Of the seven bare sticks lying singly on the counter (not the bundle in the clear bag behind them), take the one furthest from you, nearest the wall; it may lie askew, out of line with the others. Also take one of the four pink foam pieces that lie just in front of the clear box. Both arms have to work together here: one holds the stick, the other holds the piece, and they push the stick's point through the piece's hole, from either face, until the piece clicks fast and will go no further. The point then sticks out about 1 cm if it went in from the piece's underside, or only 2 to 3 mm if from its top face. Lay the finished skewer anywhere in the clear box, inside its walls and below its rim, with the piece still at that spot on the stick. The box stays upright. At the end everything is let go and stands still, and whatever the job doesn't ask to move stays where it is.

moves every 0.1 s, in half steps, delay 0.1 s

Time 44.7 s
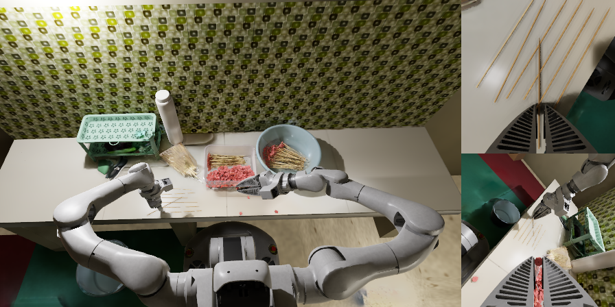C558 R510768375420558517465433566012e635694303 L418822371501600499553499415012e393684315

L474468540
L463476554
L473484546
L480496539
L480506535
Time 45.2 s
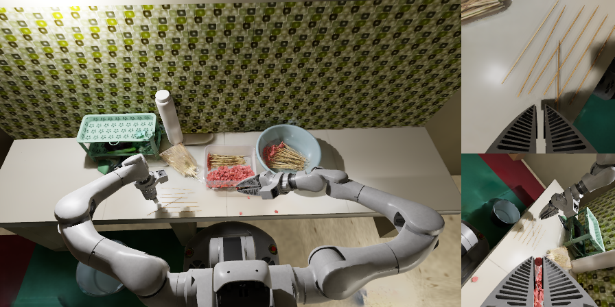C558 R510768375420558517465433566012e635694303 L412818380501600499554499416012e394682317

L480510529
L485508521
L489506517
L493504512
L496508508
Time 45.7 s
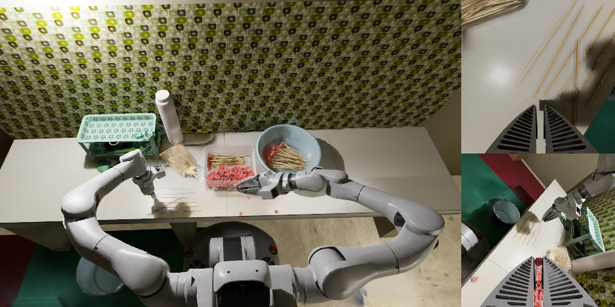C558 R510768375420558517465433566012e635694303 L408819386501600500554499416012e397683321

L498510506
L498510506
L498508508
L495508510
L498510508
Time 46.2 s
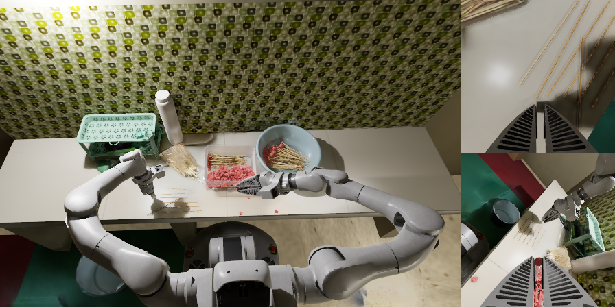C558 R510768375420558517465433566012e635694303 L407821387501600500554499416012e398684322

L498508506
L500504504
L500500504
L500498504
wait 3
L500504504500502500494
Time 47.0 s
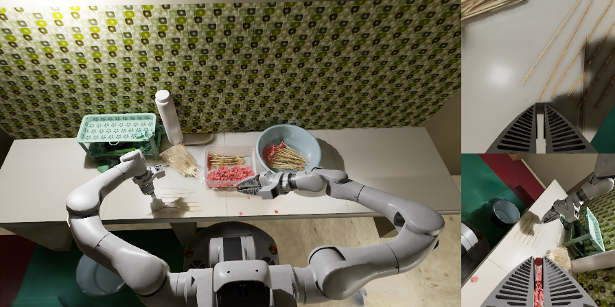C558 R510768375420558517465433566012e635694303 L407823387501600499553499416012e398685323

L500510506500502500494
L500512502
L500510498500500500505
L500506498500500500505
L502504498500500500505
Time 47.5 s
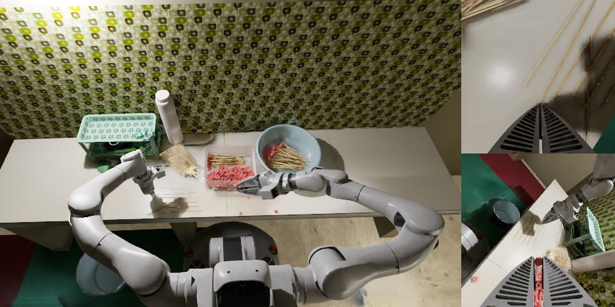C558 R510768375420558517465433566012e635694303 L407824388500600500553500415000e399686324

L508504502500500500505
L514504505500500500505
L518502505498498500505
L518502505498498500505
L514502503498498500505
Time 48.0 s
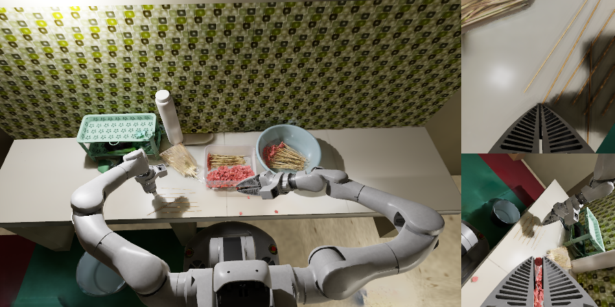C558 R510768375420558517465433566012e635694303 L409824391500600500552500415000e401686325

L512504501498498500505
L510502501500498500505
L510502501500500498505
L510502497498500498505
L512502499498498498505
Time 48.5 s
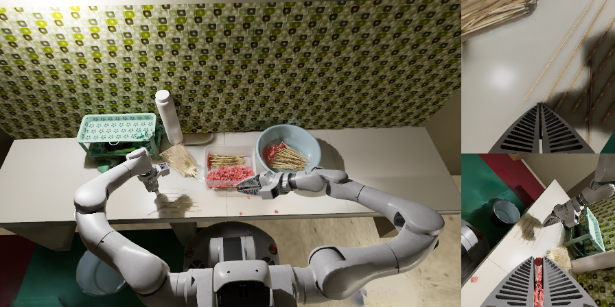C558 R510768375420558517465433566012e635694303 L411824392500600500552500415000e402687327

L514502501498498500505
L508502498498498500505
L504502498500500500505
L502502496500500500505
L502502494498498500505
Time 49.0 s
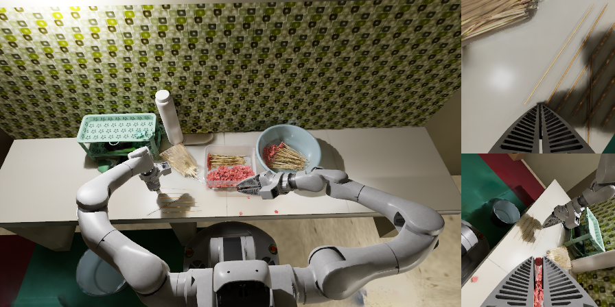C558 R510768375420558517465433566012e635694303 L413824393500600501552501415000e403687328

L502502494498498500505
L502502494498498498505
L502502496500500498505
L502502498500500500505
L502500500500500500505
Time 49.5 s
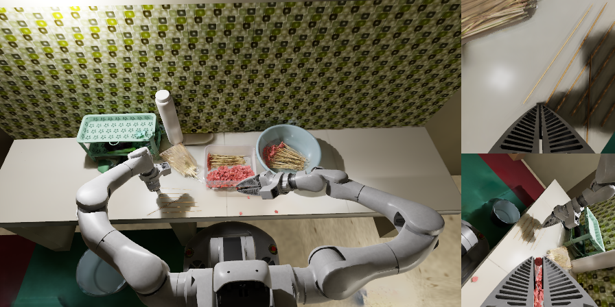C558 R510768375420558517465433566012e635694303 L413825392500600500553500415000e403687328

L502500500500500500505
L502500500500500500505
L502500500500500500505
L500488498500500500505
L500474498500500500505
L498462472500500500515
L497458450500500500515
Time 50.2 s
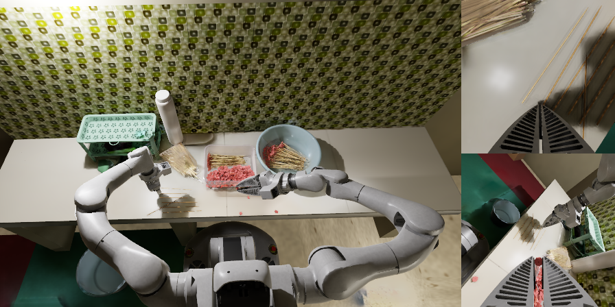C558 R510768375420558517465433566012e635694303 L414821390501600499553499415006e401685325

L495464454500500500510
L493480455
L493496453
L493502453
L492500463
